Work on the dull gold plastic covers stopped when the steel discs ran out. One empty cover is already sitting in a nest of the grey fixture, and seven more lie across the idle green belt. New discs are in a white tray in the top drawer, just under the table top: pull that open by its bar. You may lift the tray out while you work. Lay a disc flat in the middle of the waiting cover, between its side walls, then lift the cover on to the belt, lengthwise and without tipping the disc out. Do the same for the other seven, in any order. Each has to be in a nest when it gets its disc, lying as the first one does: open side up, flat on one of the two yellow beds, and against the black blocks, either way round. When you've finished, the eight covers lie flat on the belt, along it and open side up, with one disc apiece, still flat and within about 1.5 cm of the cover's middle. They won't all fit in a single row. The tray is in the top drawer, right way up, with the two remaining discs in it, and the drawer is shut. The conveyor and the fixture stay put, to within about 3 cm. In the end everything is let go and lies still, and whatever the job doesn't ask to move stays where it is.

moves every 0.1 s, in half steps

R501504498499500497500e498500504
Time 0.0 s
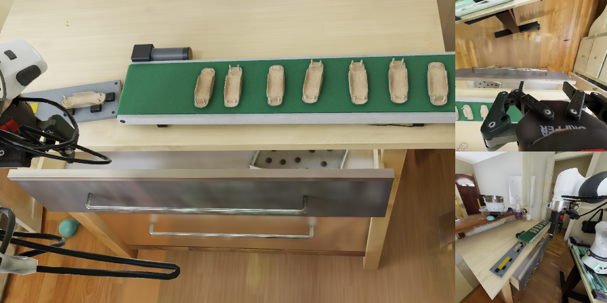C559 R400665347499600500400499507088e450574241

R507518495497496492500e497498512
R514540489493492481500e492498527
R524562483488488470500e486496544
R533582478485484457500e479496563
R539596474483480448500e473498580
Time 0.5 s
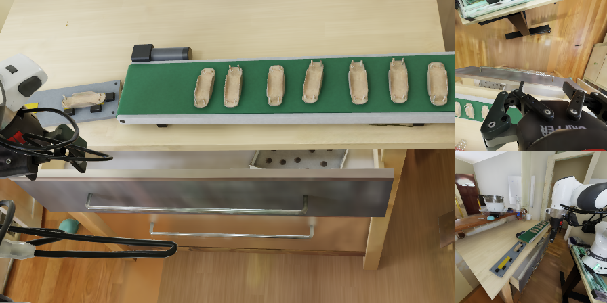C559 R403673345510599496401510500088e448573244

R546604473482474440500e468500595
R550606475480470435500e462506606
R552604479482464431500e458512615
R548600488487460430500e455520622
R540594499491454431500e452528628
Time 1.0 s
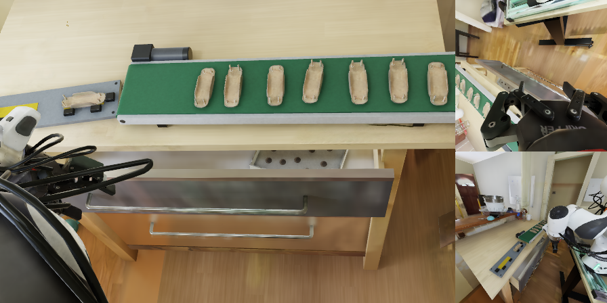C559 R414695339554584494418551473088e441575263

R527588508496448434500e451538630
R509582518501442438500e449548629
R488580525504440446500e450556627
R467578531508438455500e451564625
R448578535511438463500e454572620
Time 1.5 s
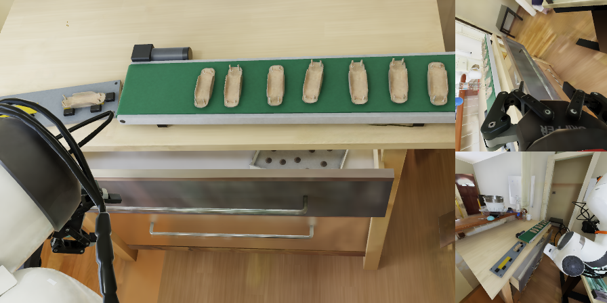C559 R414711341577560523458574448088e433583284

R425578533513438473500e454578613
R407576528515440483500e458582606
R393572520515442492500e460582596
R386566512514448498500e464580585
R387560504513454504500e467576573
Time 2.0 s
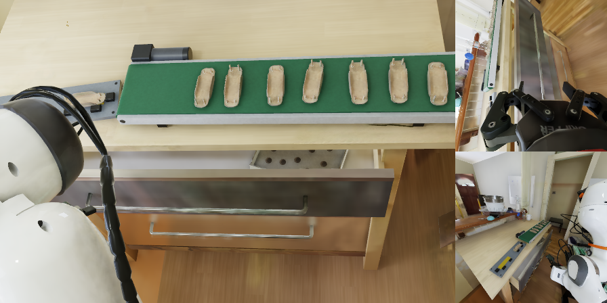C559 R397725343564551557488581442088e426595300

R394550498514462507500e471570561
R409540496512470508500e476562550
R427530496511478510500e481552540
R446518501508486506500e489538528
R469506505507494503500e493524519
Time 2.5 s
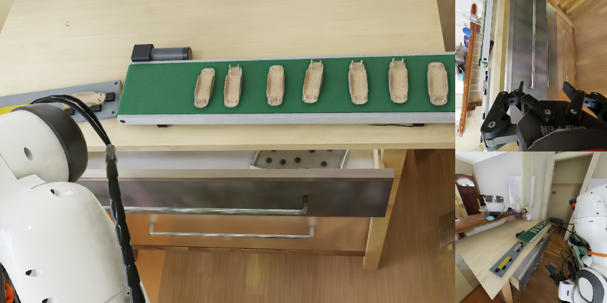C559 R383733341550551570495582443088e422604307

R482498509507498503500
R490494511506500501500
R492492512506500501500
R495492511506500501500
R495492511506500501500
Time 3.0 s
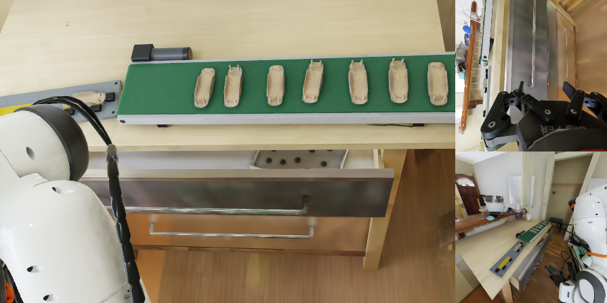C559 R382733341549550571495583444088e422605308

R494496508
R496498505
hold
hold
hold
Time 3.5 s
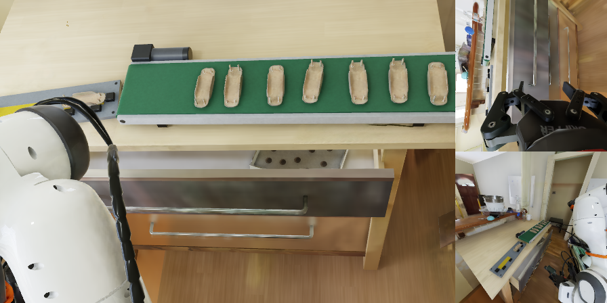C559 R381732342549549572495584446088e422605309

hold
hold
hold
R509504513500500500460
R518508527500500500460
R538518554500502500460
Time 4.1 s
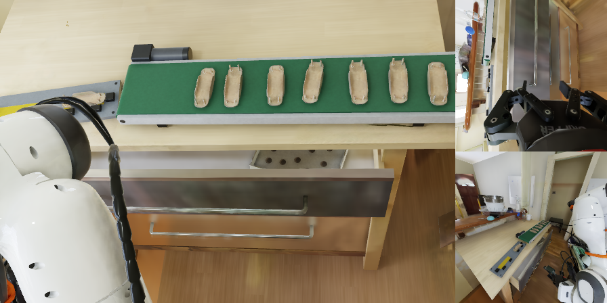C559 R382732344549549572495584447071e422606309

R556530573498502499463
R563542581496500500472
R561552580493500501482
R550552566493498501492
R540548555491498500500
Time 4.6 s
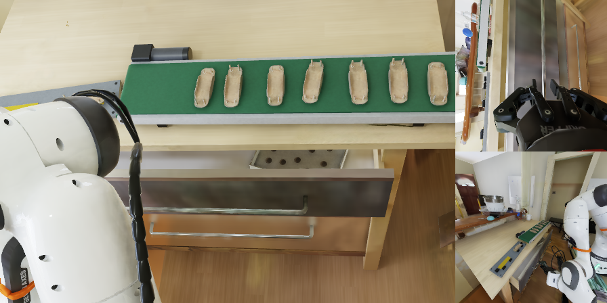C559 R393738359550547573494586449038e428608314

R525540541491496500500
R516532532492496498500
R507522519494496499500
R501516512492496498500
R497512505491496500500
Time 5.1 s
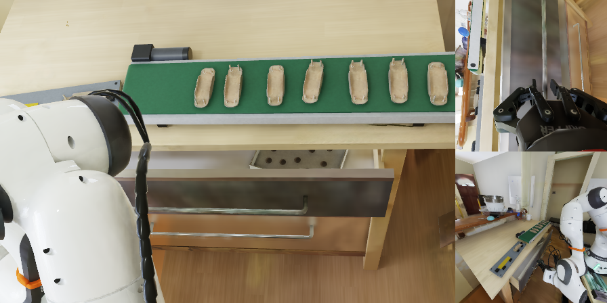C559 R396742363550547572494586449038e430610316

R497510505491496500500
R498510504492496498500
R500508504492496498500
R500506504494496499462
R500502504496498500462
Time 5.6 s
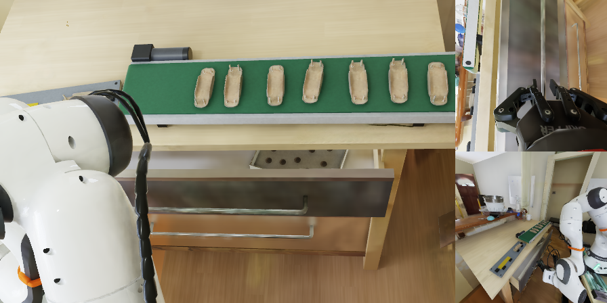C559 R396743363549549572494584446031e430611316

R501498503498498499464
R501494503500500500475
R502494501502500501484
R501496498502500501490
R501494498502500501490
R501494498502500501490
R501494498
R501494498
R501494498
R501494498
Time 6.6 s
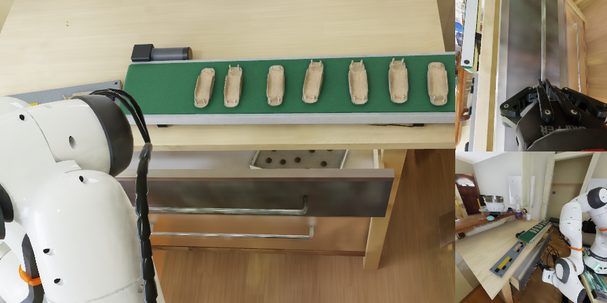C559 R396744364549550571495583445011e430610316

R500496482
R498496463
R495496427
R490496391
R488494363
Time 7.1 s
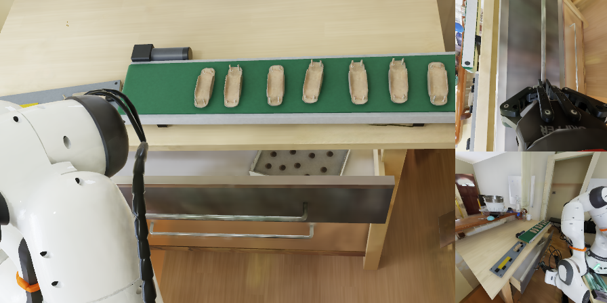C559 R395744358548550572494584445011e428609315

R488494345
R487494343
R488494345
R487494352
R488494359
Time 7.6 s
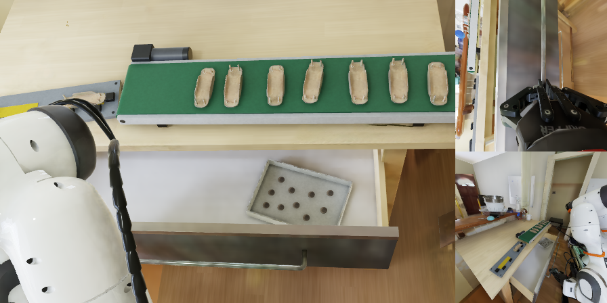C559 R393744333547551572494583445011e420609311

R487494361
R489494362
R488494363504504495490
R487494365504504495490
R491494389504504495490
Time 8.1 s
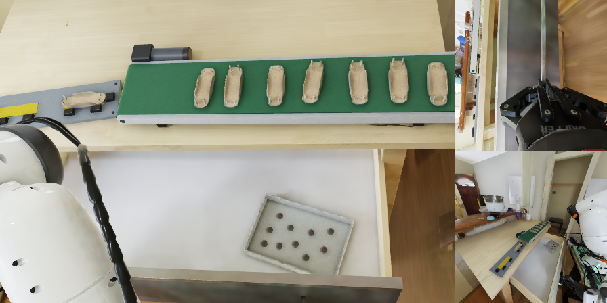C559 R391744310547551572494583445011e412611307

R491494412
R496494445502504496490
R498494468502504496490
R500494482503504495490
R501494485503506495490
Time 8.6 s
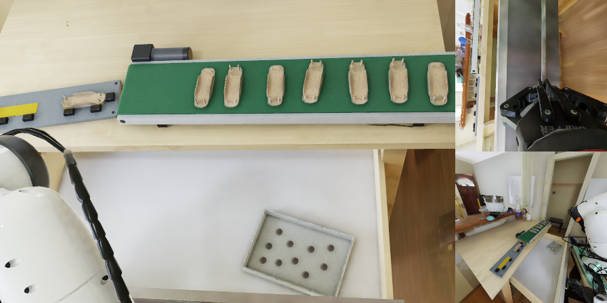C559 R390744303547551572494583445011e408613305

R501492485503506495490
R501492485503506495490
R500494487502504496490
R499494488
R499494493
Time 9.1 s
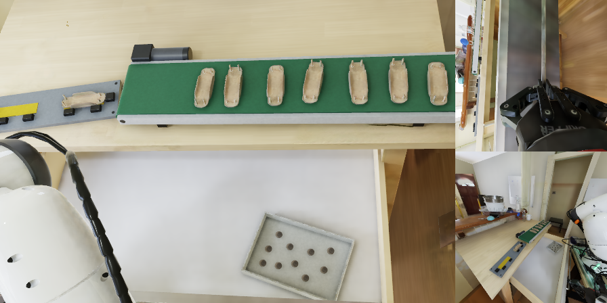C559 R390744301548550572495584445011e407615306

R501494498
R501494503
R502494505
R501494507
R501494507
R501494507
R501494507
R501494507
R501494507
R501494507503500499521
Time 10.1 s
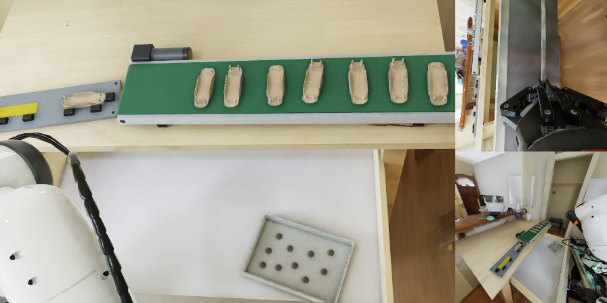C559 R390744301549550571494583445011e407616307

R501494507503500499521
R501494507503500499520
R499502502500500500511
R499510497
R498512495
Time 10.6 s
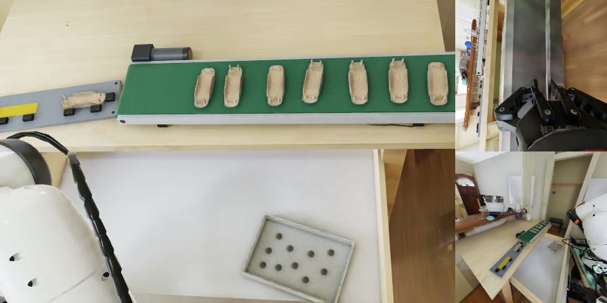C559 R390741302550548572495585447032e407615306

R498512495
R498512495
R500512496
R500512496
R500512496
R500512496
R490500484
R482488473
R477460469493498501500
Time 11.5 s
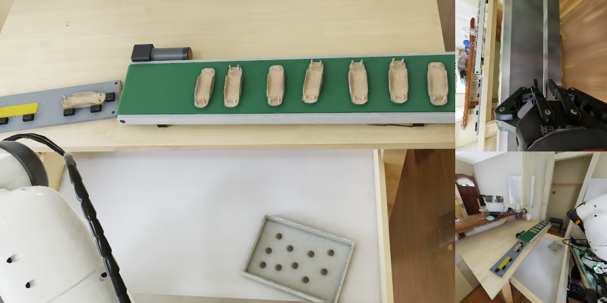C559 R389742300549549572495584446032e408614306

R475432468488498503500
R479384483480496506500
R490346502472494509500
R506330520469494509500
R521366530479494508500
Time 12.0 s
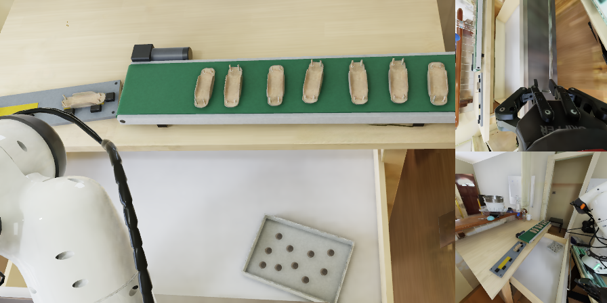C559 R382721294544564563491573432032e424600304

R528378534480492504500
R527418522487492500500
R531426546479490508500
R539430576468490516500
R554452619460490523500e783588558
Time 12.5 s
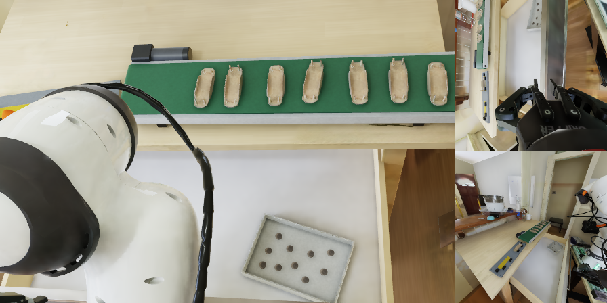C559 R386706300540570559494566425032e448590301

R562474652455490534500e821634552
R568494668450492540500
R569502662450492545500
R570502649453490546500
R573502644456490545500
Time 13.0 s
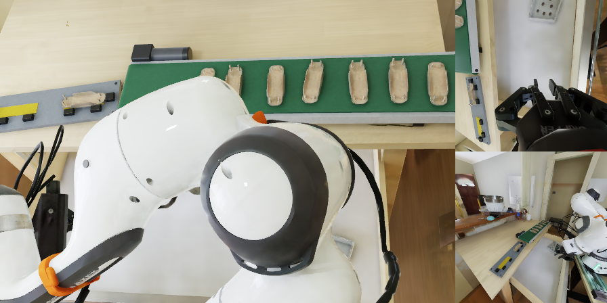C559 R402705333523591536490538408032e500611300

R592504628460490541500
R609506619465492536500
R632508590472494531500
R649512565476494526500
R660514528482496520500
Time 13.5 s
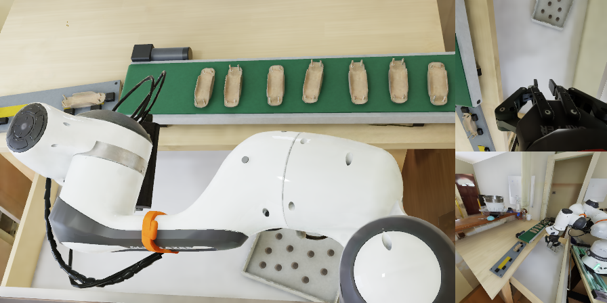C559 R426710350507599514491515402032e525631281

R666514502485498517500
R669514481487500514500
R671514467489502510500e528528316
R673516459489502508500e511514319
R674516457491502505500
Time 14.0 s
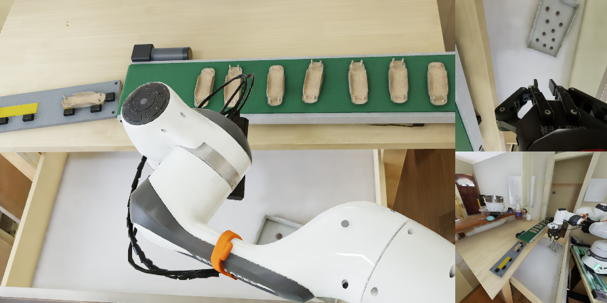C559 R458715346502600504491504401032e533639252

R659514461493502505500
R643514465494502504500
R608508474496502505500e482494414
R578502484e486490442
R555496491
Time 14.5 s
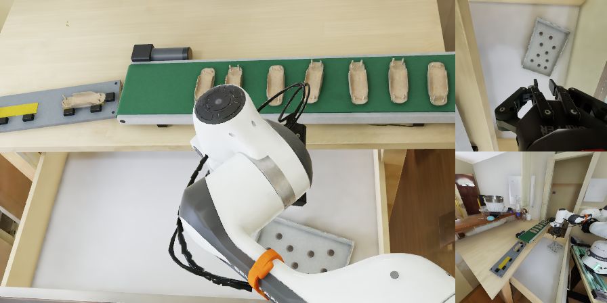C559 R477718342500600500492500400032e531639236

R546494487
R500500500500500500500
R500500500
R488498503
R493494505
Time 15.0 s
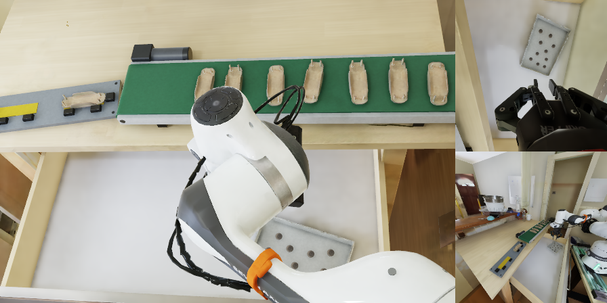C559 R475720341500600498494498400032e532640237

R501492507
R508492506
R511492505503506499500
R513492506503506499500
R513492506
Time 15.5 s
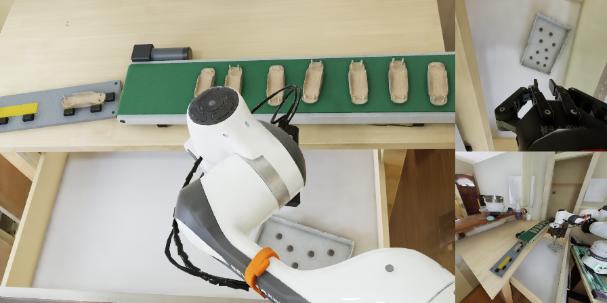C559 R474720342500600498494498400032e532640238

R511492505
R507494503
R504496502
hold
hold
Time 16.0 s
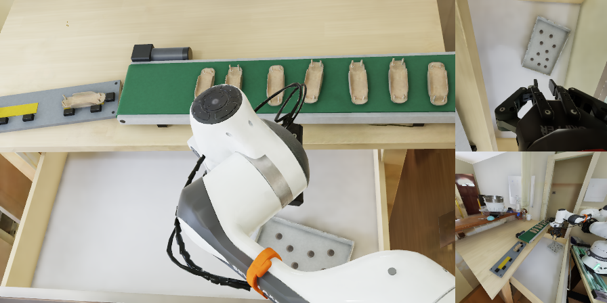C559 R476719342500600500492500400032e532639237

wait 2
R513512495500502500500
R529524490
R572558479500508500500
R609586472500512500500e484510428
R632620461501514503500e481516415
R500500500500500500500
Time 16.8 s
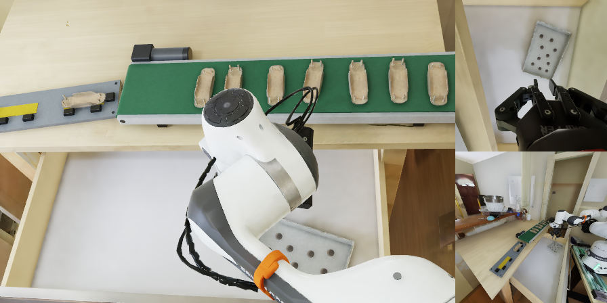C559 R481723343501600499488499401032e532640236

R500500500500500500500
R479470499
R478476496
R484488492
R489498490
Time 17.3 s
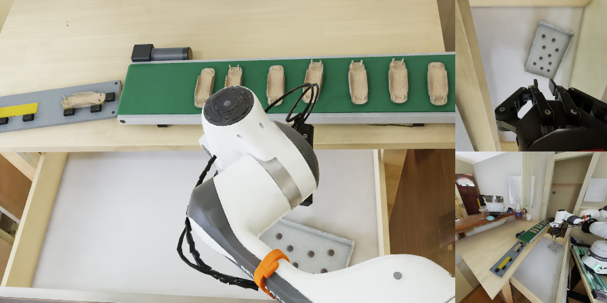C559 R480721344501600501489501401032e532640236

R492502489
R492502489
R494500490
R497500492
R500500496
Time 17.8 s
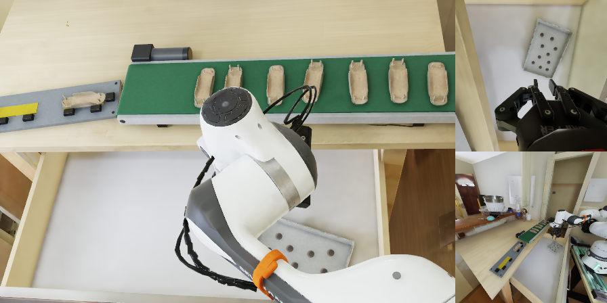C559 R479721343501600500489500401032e532640236

hold
hold
hold
hold
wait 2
Re495472502
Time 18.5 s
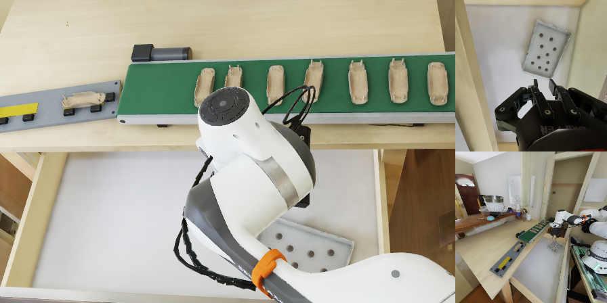C559 R479721343501600499489499401032e531639237

Re488442503
Re480414506
R507500503e470390508
R513502502e463378509
R514504498e457378511
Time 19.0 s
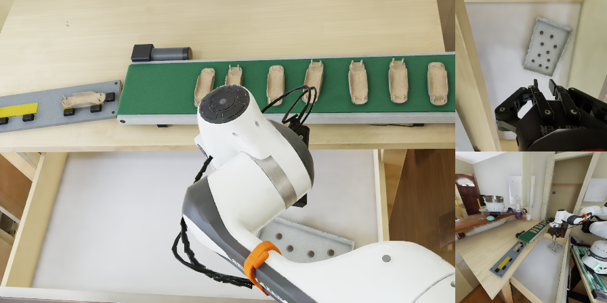C559 R477720343500600500488500401032e529630238

R513504495e452384512
R510504494e450394512
R503504495e452408512
R496504494
R494504495
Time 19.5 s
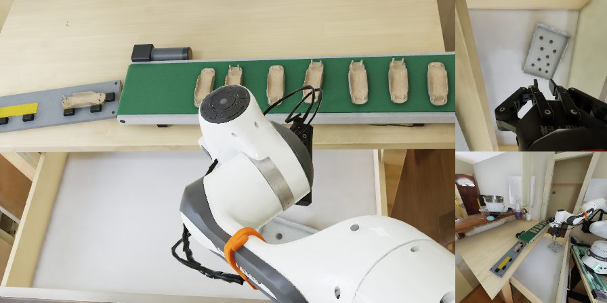C559 R481721343503600499489499401032e520610241

R489500499
R488498503502500505500
R489496504502500505500
R491496505
R492498503
